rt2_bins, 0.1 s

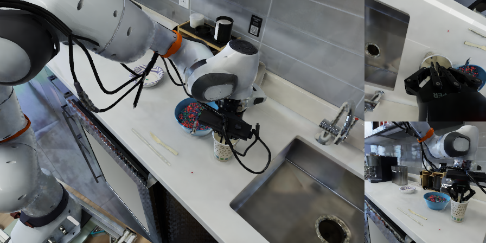R 433 -362 85, -1 0 -100, -7 100 0, 13. Camera -76 -512 741, 57 35 -74, 52 -85 0

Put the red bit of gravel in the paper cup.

0 128 128 138 128 128 128 193
